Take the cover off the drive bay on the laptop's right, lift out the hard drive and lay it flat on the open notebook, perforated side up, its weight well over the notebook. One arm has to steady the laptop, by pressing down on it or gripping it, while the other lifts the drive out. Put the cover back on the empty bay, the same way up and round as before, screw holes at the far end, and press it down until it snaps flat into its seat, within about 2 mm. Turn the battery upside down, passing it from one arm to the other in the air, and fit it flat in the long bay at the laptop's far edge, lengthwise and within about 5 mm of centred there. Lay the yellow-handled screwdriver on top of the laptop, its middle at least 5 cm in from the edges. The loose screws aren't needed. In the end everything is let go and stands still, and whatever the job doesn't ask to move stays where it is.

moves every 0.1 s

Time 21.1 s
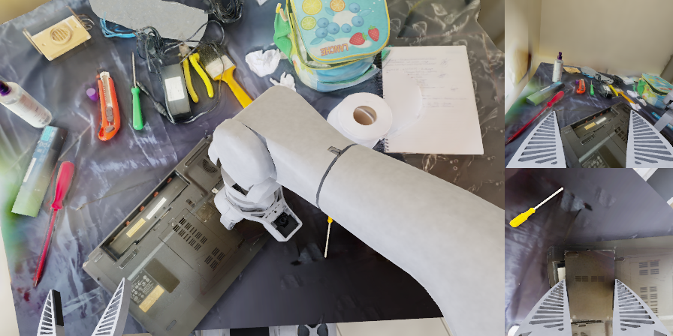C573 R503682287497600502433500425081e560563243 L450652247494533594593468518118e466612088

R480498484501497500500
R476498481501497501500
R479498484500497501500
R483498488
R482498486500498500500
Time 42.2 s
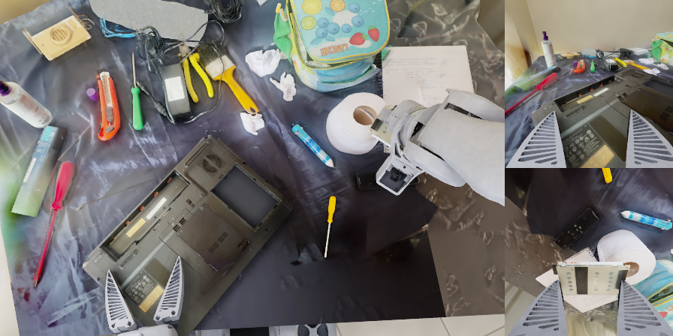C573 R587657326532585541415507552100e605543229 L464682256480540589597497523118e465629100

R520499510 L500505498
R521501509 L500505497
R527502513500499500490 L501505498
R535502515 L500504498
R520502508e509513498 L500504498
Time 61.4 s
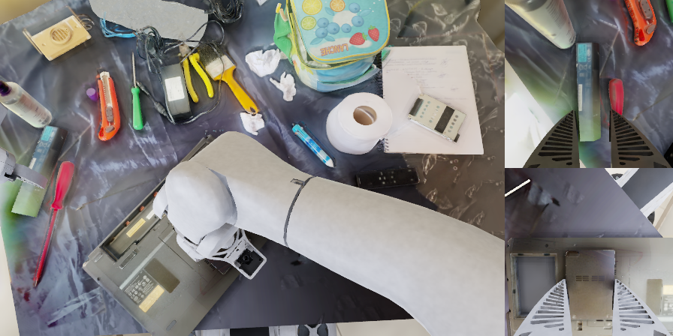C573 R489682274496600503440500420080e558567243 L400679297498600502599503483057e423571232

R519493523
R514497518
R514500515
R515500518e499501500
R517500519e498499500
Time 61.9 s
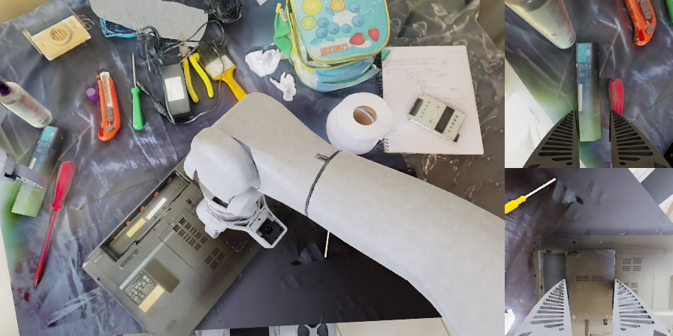C573 R497681285495600502440499420080e559568244 L400679297498600502599503483057e423571232

R515500517500501499500
R512500514
R512502510
R510503506
R509503504e497495499
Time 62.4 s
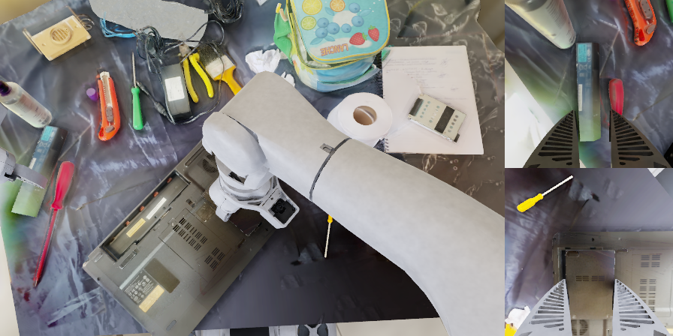C573 R502681291496600503439500421080e558569243 L400679297498600502599503483057e423571232

R507502503e497493499
R500498507
R501500506
R504503506
R504504504
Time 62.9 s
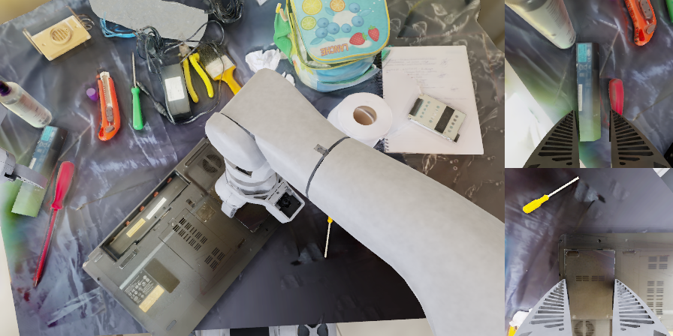C573 R504681294496600503439500421080e557568243 L400679297498600502599503483057e423571232

R503504503e498497499
R502503501e498496499
R496498502
R497499500
R498499499
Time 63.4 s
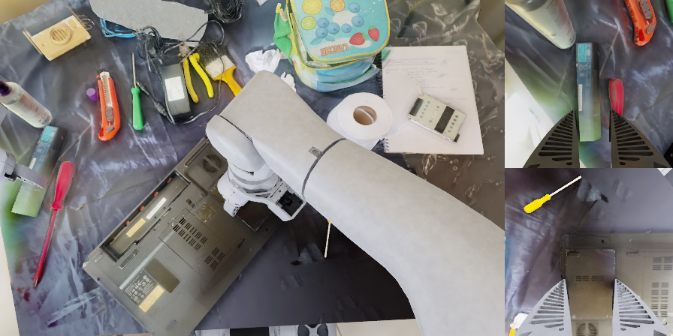C573 R504682294496600503439500421080e556568243 L400679297498600502599503483057e423571232

hold
hold
hold
hold
R499501500
R499502500
R499502500
R499503500
R500503500
R501502500
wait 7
R500501500
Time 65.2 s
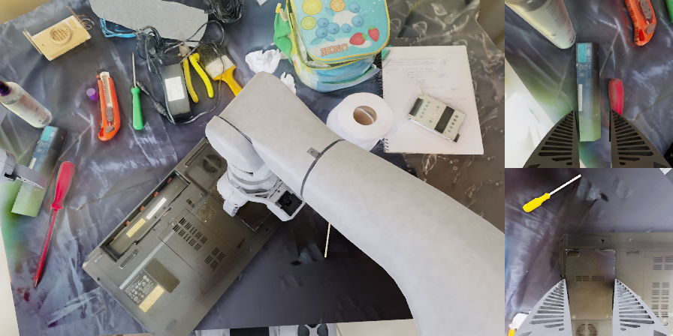C573 R504683294496600503439500421080e556568243 L400679297498600502599503483057e423571232

R501502500
hold
hold
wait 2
R502500501
R502500501
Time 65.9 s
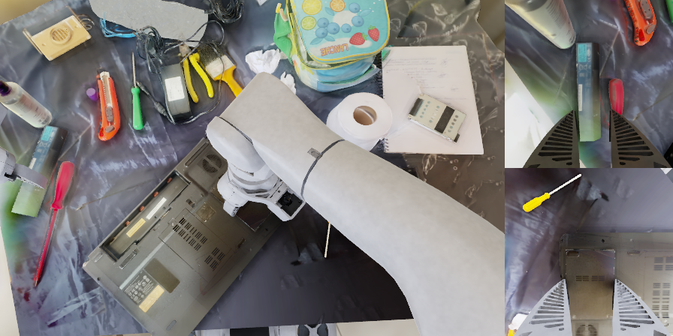C573 R504683295496600503439500421080e557568243 L400679297498600502599503483057e423571232

hold
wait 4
R501500500501500500508
R501500500501500500508
R500499500500500500506
R497498500
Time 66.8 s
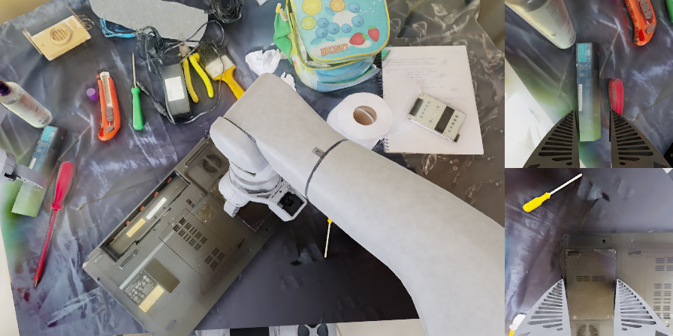C573 R505683295496600503439500421086e557568243 L400679297498600502599503483057e423571232

hold
R501501498
R501501498
hold
R499496499
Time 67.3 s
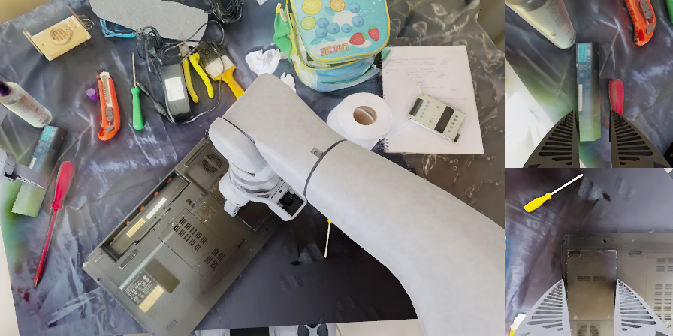C573 R505683295497600503439500421086e557568243 L400679297498600502599503483057e423571232

R498491499
R498492500
R497496500
R497498499
R497498499
R497499500
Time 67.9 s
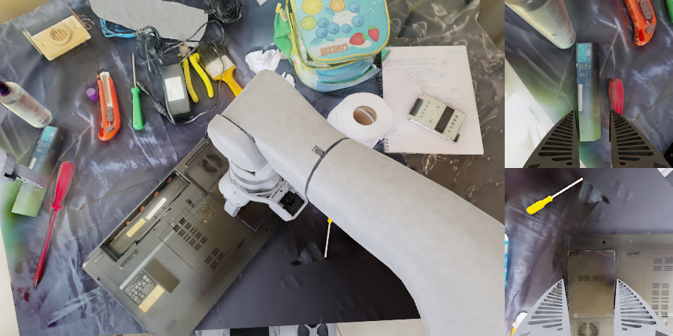C573 R505682295497600503439500421086e557567243 L400679297498600502599503483057e423571232

R498499500
hold
hold
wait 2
R500500501501500500476
R499501500501500500476
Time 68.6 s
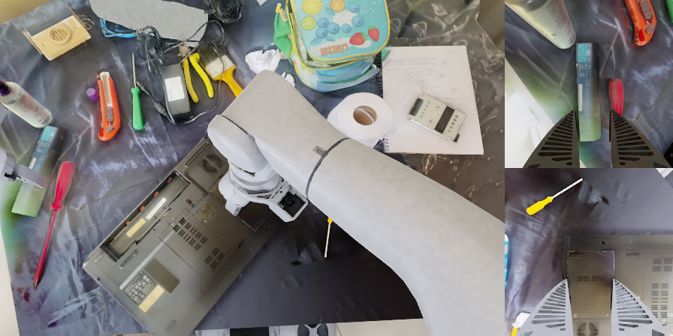C573 R505681294497600503439501421074e557567243 L400679297498600502599503483057e423571232

R498501501500500500489
hold
hold
R503502499
R503502500
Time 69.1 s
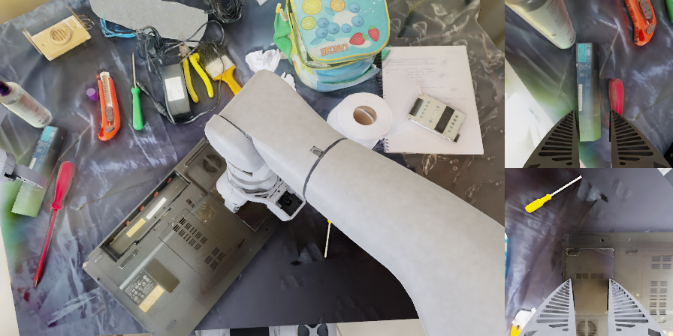C573 R504681295496600503439500421061e557567243 L400679297498600502599503483057e423571232

R502505500
R501506500
R501505501
R501504502
R501504502
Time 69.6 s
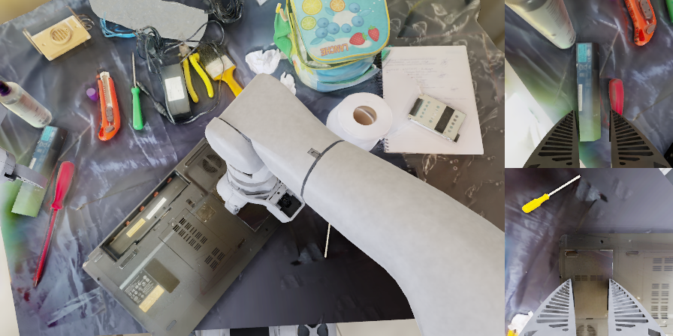C573 R504683294497600503439500421061e557568243 L400679297498600502599503483057e423571232

R501504502
R501504503
R501504504
R501504504
R501502504
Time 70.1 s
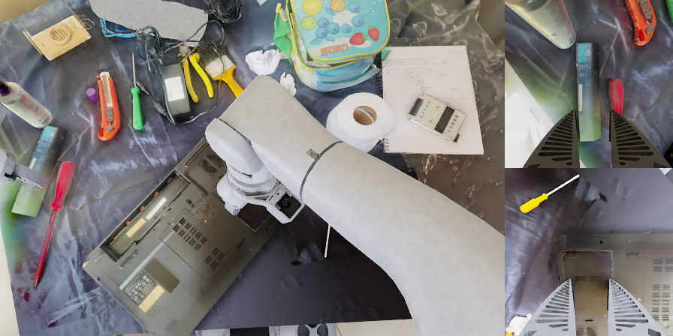C573 R504684294497600502439500421061e556569243 L400679297498600502599503483057e423571232

R501500504
R501497503
R501496503
R501497503
R500498503
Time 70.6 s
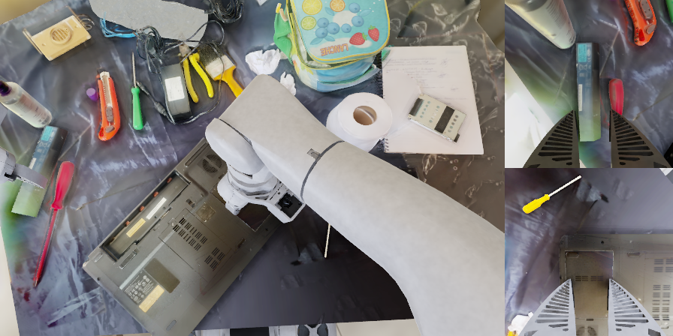C573 R505683294497600503439500421061e557568243 L400679297498600502599503483057e423571232

R500500502
R500502502
R499503502
R500500500
R500500500
hold
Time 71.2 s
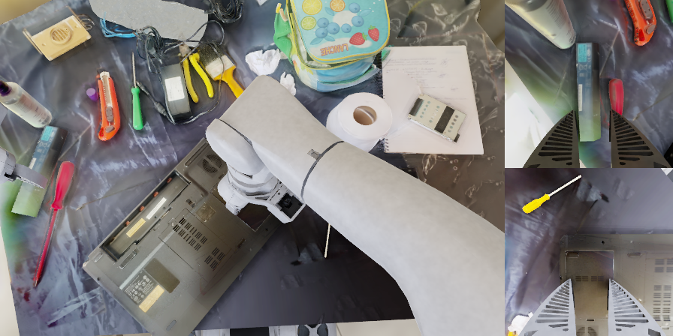C573 R505684294497600503439501421061e557568243 L400679297498600502599503483057e423571232

hold
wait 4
L499502501500499500500
L498504501500497500500
L498506501500497500500
L499505500
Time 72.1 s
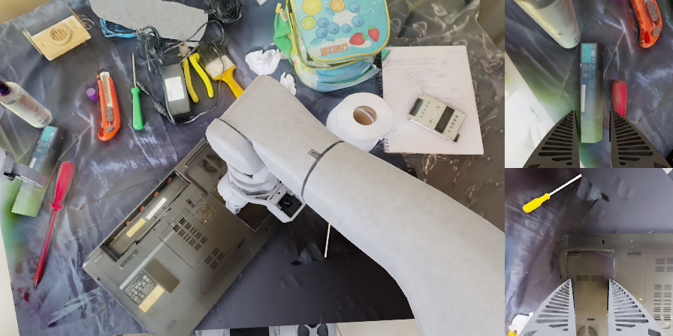C573 R505684294497600503439501421061e557568243 L399680298498600503599503486057e426571234

L500506500
L500507499500499500500
L500509499
L500509498e510502504
L501509499
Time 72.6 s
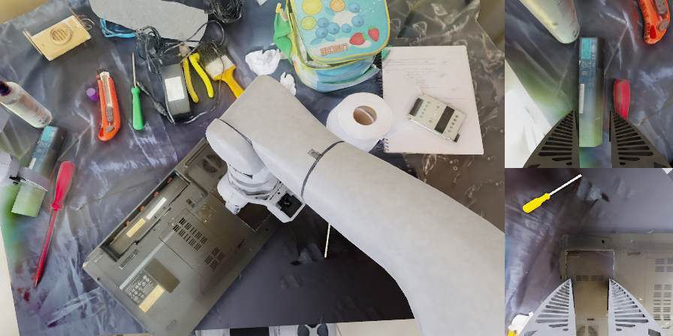C573 R505684294497600503439501421061e557568243 L399684297498600502599502488057e429573235

L499503503
L502502502
L502505500
L501507500
L500508499
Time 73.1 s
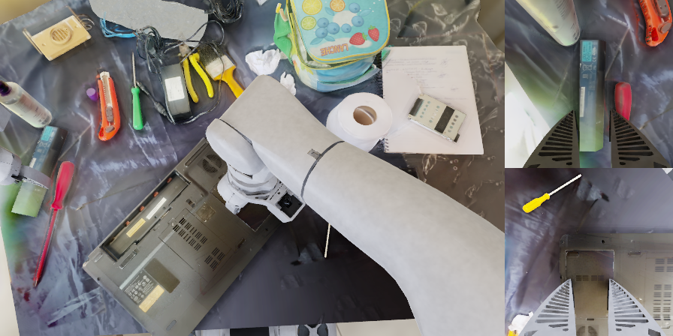C573 R505684294497600503439501421061e557568243 L399685298498600503599503488057e432574237

L500506499
L500507499
L500508499
L499508498
L499506499
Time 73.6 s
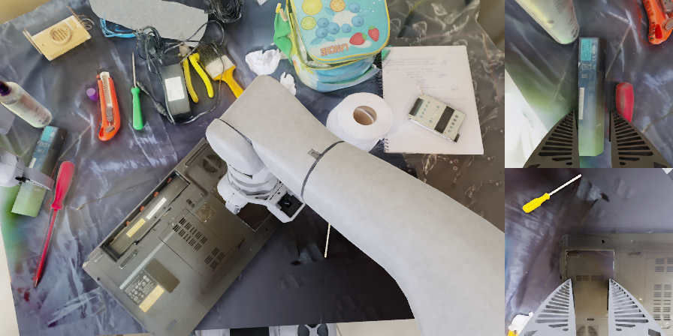C573 R505684294497600503439501421061e557568243 L399688298498600504599503487057e433575237

L499504499
L499503499
L499502499
L499502499
hold
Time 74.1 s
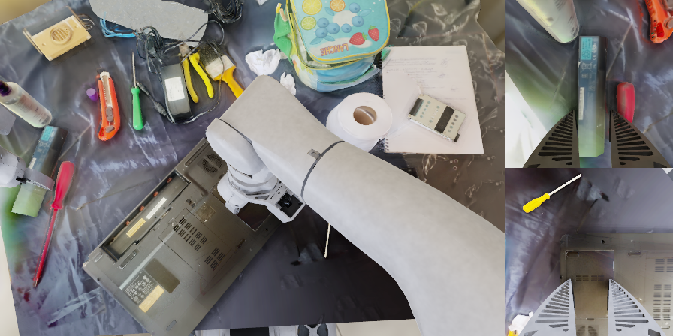C573 R505684294497600503439501421061e557568243 L399688298498600504599503487057e433576237

hold
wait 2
L500500500500500500475
L500500500500500500475
L500500500500500500488
L500500500500500500489
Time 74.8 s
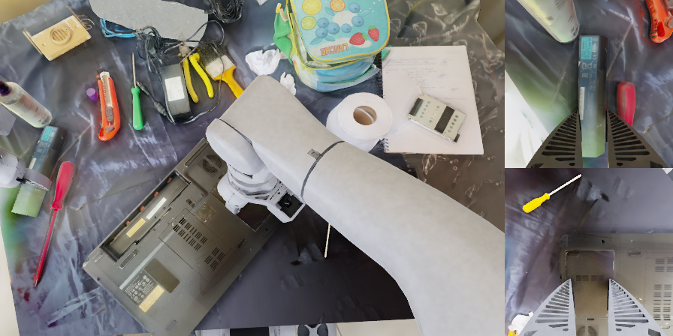C573 R505684294497600503439501421061e557568243 L399688298497600504599503487044e432575237

L500500500500500500489
L500500500500500500489
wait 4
R500493500 L500491500
R500487500 L500482500
R501484500502500503500 L507474503500504499490
R501485500503499505500 L513470505500509498490
R500486505506499509500 L520469505500513496490e480477492
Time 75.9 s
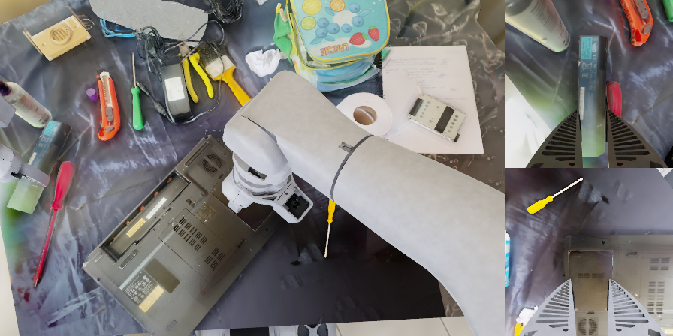C573 R505679294492600506440500420061e564562243 L403680298499600502598501478044e427571234

R499488506508499511500 L523469506500515495490
R499490504506500509500 L518474509501512496490
R498489503506500509500 L520476509501513495490
R498489504507499511500 L523475506500515495490e506484501
R500491504506499509500 L520479506500512496490
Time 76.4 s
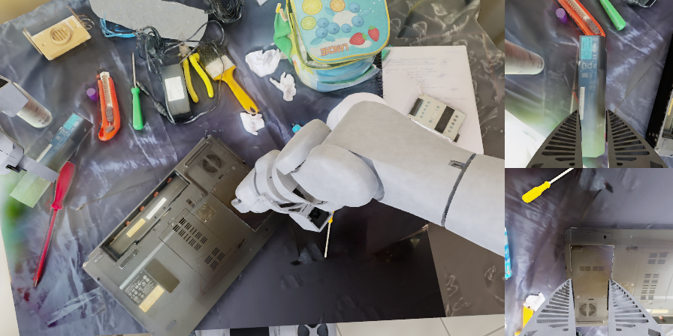C573 R505675296476596516441498420061e584555241 L411669300508600500590493456044e426563233

R501491504506499509509 L523476508501512495490
R503492504507499510509 L528476506501515494490
R504493503506499508506 L523480505501512495490
R503492503506499508500 L524477506502512495490
R503491503507499509500 L529476505502514494490
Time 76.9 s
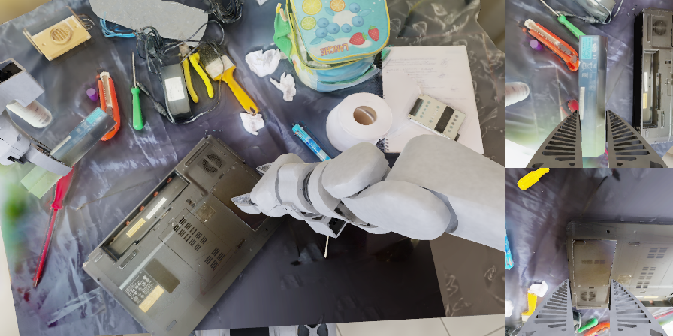C573 R506671297461589524443497418068e600555236 L421661301516599498577487438044e430557234

R504493502505499508500 L526479505502512494490
R503492502506499508500 L527479504503512494490
R503491501507498510500 L531478502503514493490
R503493500506499508500 L527482501502511493490e511487500
R504492501506499509500 L526483501502511493490e512489500
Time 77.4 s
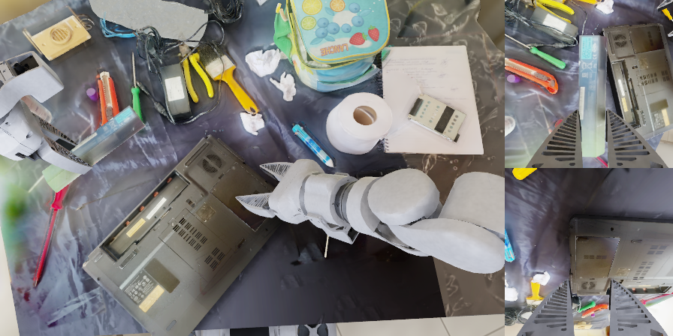C573 R508667297448579531446497416068e614559228 L432655301526596497561481423044e433550233

R504491500507498510500 L533479503504514493490
R504493499505499508500 L530483501503512493490
R503492498505499508500 L528487497502511492490
R504492498507497510500 L533486496503512491490
R505494497505498509500 L531487497503511492490
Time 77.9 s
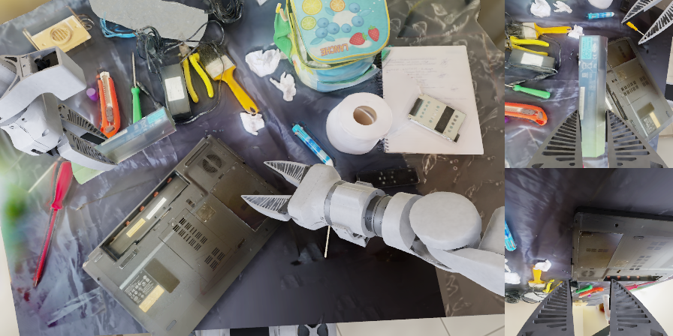C573 R510663297435567536449497414068e625565218 L446649301537593496541479411044e434546232

R505493497505498508500 L531489495503510492490
R505492496506497509500 L534490493503510490490
R506493496506498508500 L532490494503509490490
R507493497506498508500 L530492494503509491490
R507492495506497509500 L535494492504509489490
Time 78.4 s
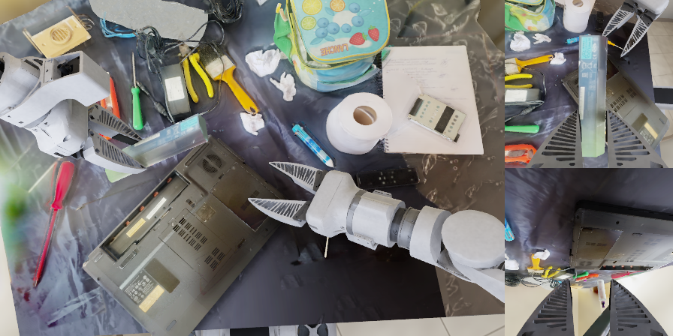C573 R513659295425554539453499412068e631572210 L458646299548587494525480405044e432545231

R508494496505498508500 L533496491504508490490
R509494495506498508500 L531498489503508490490
R510493494506497508500 L535498489503508488490
R511495494505497507500 L534499489503507489490
R511494494506497507500 L533502487503507489490
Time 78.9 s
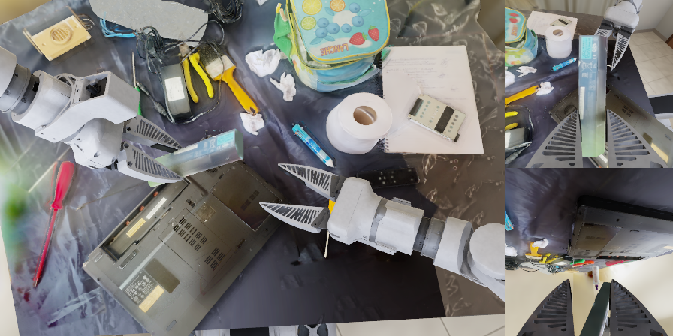C573 R518654292416538538459501409068e635579201 L476646295563577492506485401044e427547230

R512494491506496508500 L536501486504507488490
R512495491506497507500 L534503486503507488490
R513495490506497507500 L534503485503506488490
R513493489506495507500e500506498 L535505485503506488490
R513493489507495507500e499505501 L535505484503506488490
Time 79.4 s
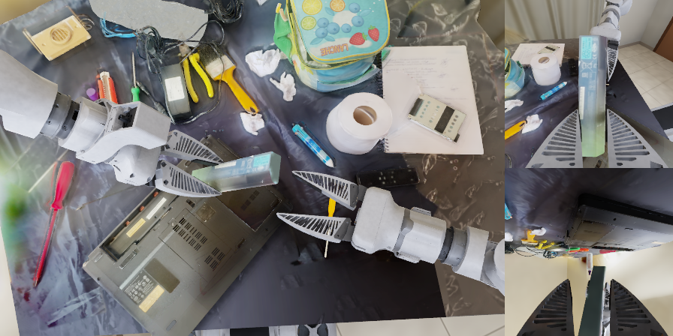C573 R524650287409522535465506406068e636584198 L492649290576564489492493401044e424554231

R513492488507495506500 L535506484503506487490
R514493486506495506500 L534507483503505487490
R515494488505496506500 L532508484503504488490
R510495493504498504500 L521505488501503492490
R508497493503497503500 L517505490501503494490
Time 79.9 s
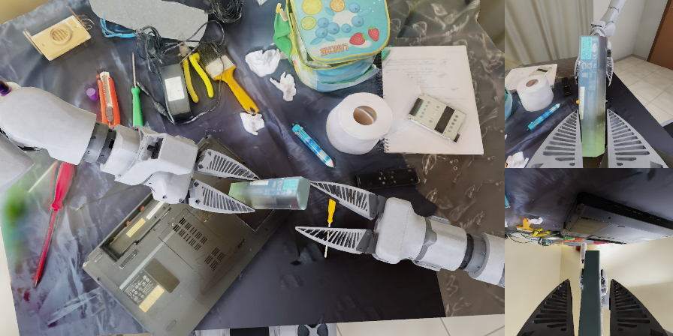C573 R531647281405511530471511405068e636588197 L506653284585551487484501401044e424563232

R507494492503497503500 L517504492501502494490
R507495493503498502500 L517504492501502494490e498516501
R506496495503498502500e499500504 L513503493501502494490e498515501
R506495497503498502500e498499506 L509505494501501496490
R503498495502498501500 L507504495500500497490
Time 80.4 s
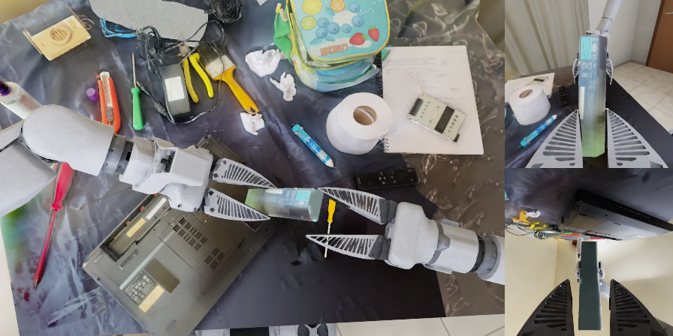C573 R535645278404506526475514404068e636589198 L512656282589544485481505402044e424569233

R503497497 L507501496500501497490
R503500496501499501500 L507501496
R503499497 L507499497501501497490
R502499498501499501500 L507499498501500497490
R502496499 L506500498501500497490
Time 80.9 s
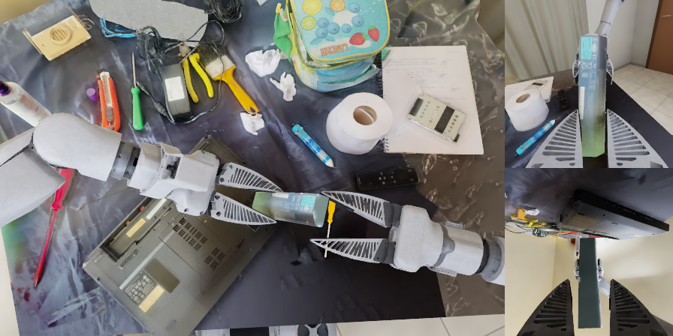C573 R536645276403504525476515404068e636590198 L515657280590541485481507402044e425572234

R501497499 L504500498
R500498500 L502499498
R499498500 L501498500
R499498500 L501498500
R499498500
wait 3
R492497503502499500500
R486496504
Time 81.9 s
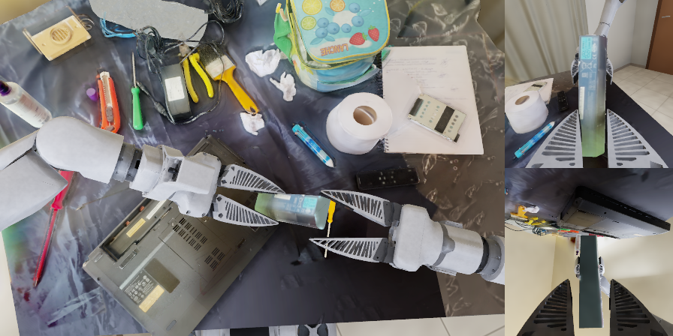C573 R535644276403503524477516404068e635590198 L516657280590540485480507402044e425572234

R485497504502499500500
R491499502
R493498502
R493498501
R492498501
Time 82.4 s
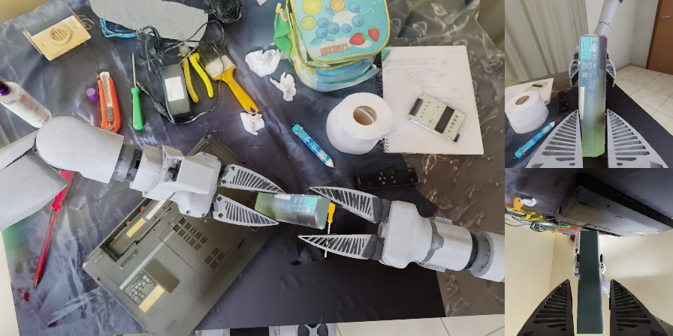C573 R531642277403502524477518404068e635589201 L516657280590540485480507402044e425572234

R494500501
R495501501
R495501501
R494501501
R495501501
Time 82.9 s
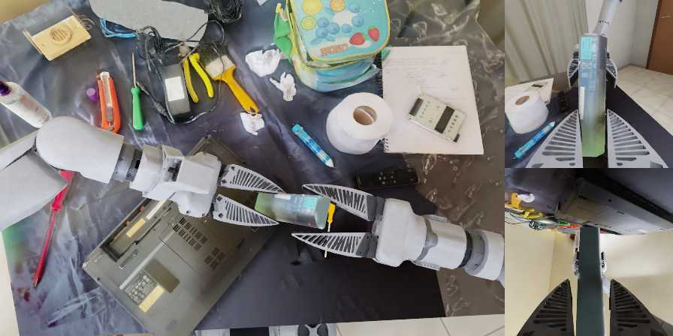C573 R528641278403502524477518404068e634589201 L516657280590540485480507402044e425572234

R498502500
R500503500
R500504499
R500504499
R500504500
R501503500
R501502500e501503496
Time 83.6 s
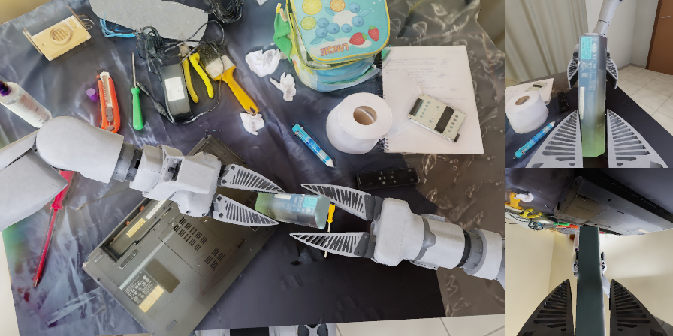C573 R527641278403503524477518404068e634589202 L516657280590540485480507402044e425572234

R501502500
hold
hold
hold
hold
hold
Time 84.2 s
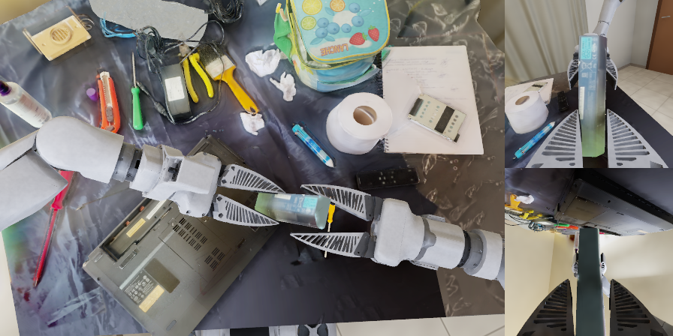C573 R528641278403503524477518404068e634589201 L516657280590540485480507402044e425572234

hold
R500500500501500500462
R500500500501500500462
R500499501501501500479
R500498501501500500488
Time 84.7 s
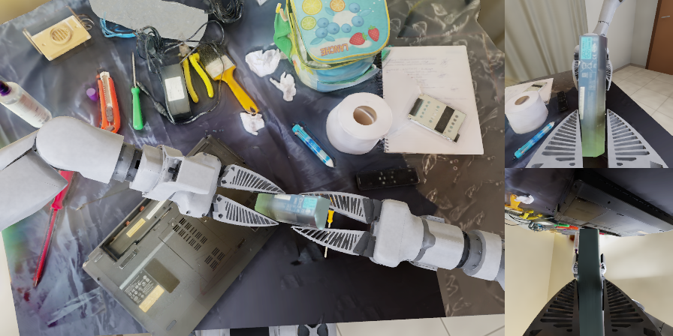C573 R527642277403503524477518404043e634590201 L516657280590540485480507402044e425572234

R500498501500500500488
R500498501500500500488
hold
hold
hold
hold
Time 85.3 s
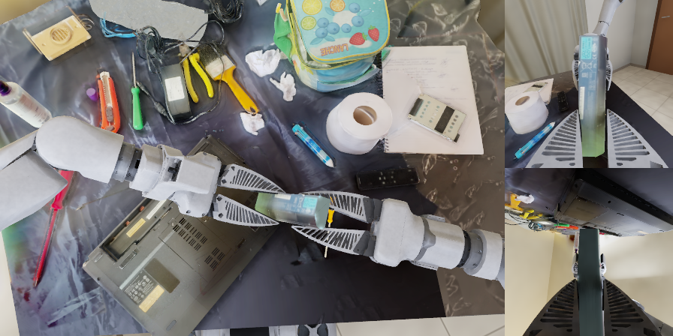C573 R527641278403503524477518404043e635589201 L516657280590540485480507402044e425572234

L500501500499500500529
L500501500499500500529
L499503499500500501522
L499504498500501501505
L498503499
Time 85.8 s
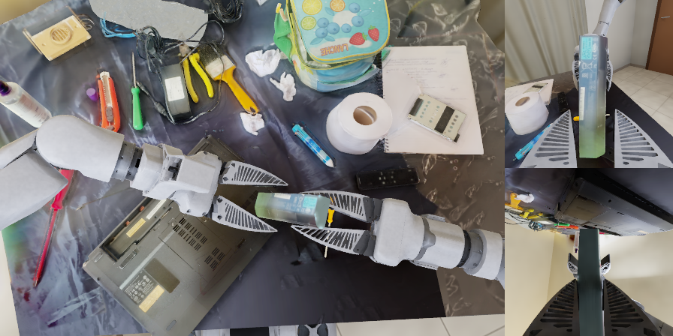C573 R527641278403503524477518404043e635589201 L516657280590540484480507402070e425572234

hold
hold
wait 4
R511507499498501500490 L491497498501501503500
R522513499495502499490 L482493496502503505500
R511510506489506498490 L478492495503505508500
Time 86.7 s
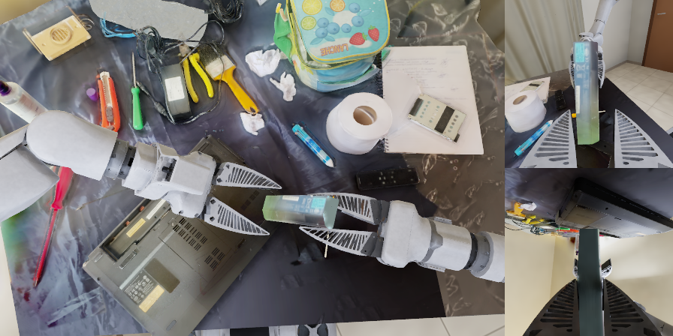C573 R531644278404506526475513404043e635589199 L512655278588544482476508403070e424569233

R493501514484508497490 L479493494503506510500
R482491518483508497490 L480494492503507511500
R482489519484508497490 L480494492504507511500
R482490519484508497490 L480494492504507511500
R482491518483508497490 L481493492504507511500
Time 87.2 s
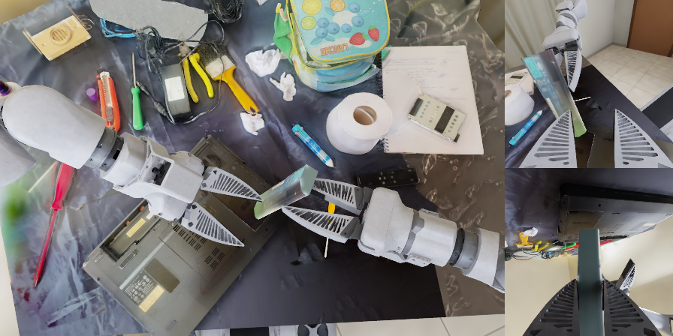C573 R524644286409520535462489408043e638581195 L503653274577558475465507407070e424559231

R481493516483508497490 L480493493504507511500
R480495513483507497490 L480493492504507511500
R480496512483507497490 L480494492504506512500
R479494513484507497490 L480494492504506512500
R478495511484507497490 L480493492505507511500
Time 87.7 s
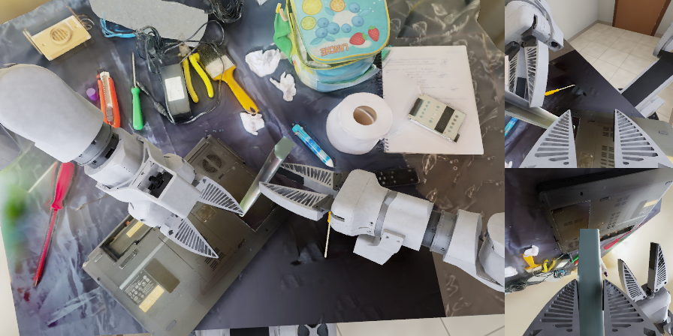C573 R515643295417539540446462425043e635571203 L493649269559575470452503412070e425546228

R478497510483506497490 L480494492505507511500
R477499509483506497490 L480494492505506511500
R478500510483507497490 L479494492504506511500e511471490
R479502508483507497490 L479494492504506511500e514470490
R479502508483507497490 L482491493506506511500
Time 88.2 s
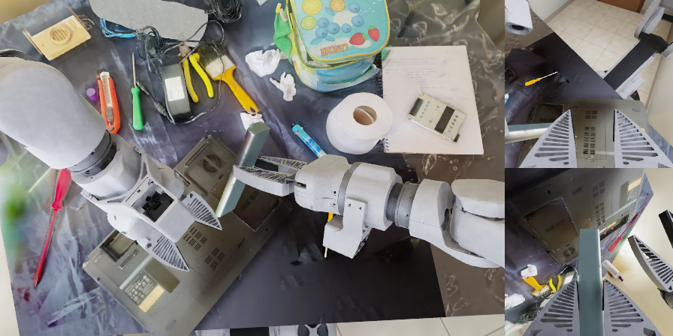C573 R506643301425554537435446446043e627563215 L483647265542585469443498418070e428536225

R478503507483507497490 L481492493506506511500
R477505506483507497490 L479493492506506512500
R476506505483507497490 L479494492506505512500
R476507504483507497490 L479494493506505511500
R476508503483507497490e469504526 L478494493506505511500e518472484
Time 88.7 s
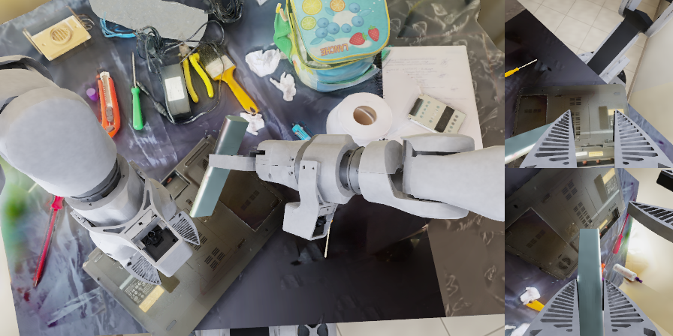C573 R495647306434570528424438478043e611557230 L473644259520594473436492424070e432523218

R475509502483507497490e468508525 L478494493506505511500e521471482
R475511500482507498490 L481492493507505511500
R475512499482507498490 L479493493507504512500
R473512498483508498490 L477494493508503512500
R471514496483508498490 L477495493508503511500
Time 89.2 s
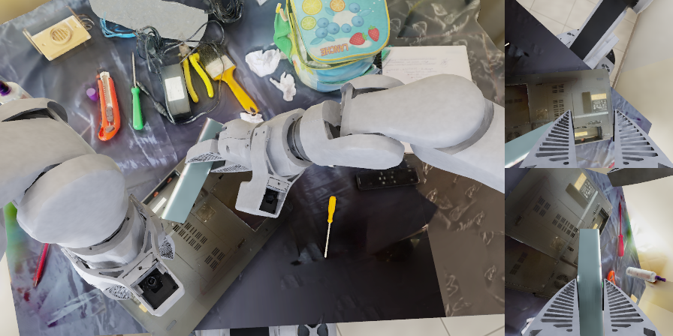C573 R485653306442581514420441509043e594562239 L464641254499598482432486428070e440511209

R470515493483508498490 L477495493509503511500
R470517492483508498490 L476496493509502511500e516479475
R470519489483508498490 L477496494510500510500
R469521488483508498490e461539508 L477496495511499509500
R469524486483508499490e461542504 L480497497511498508500
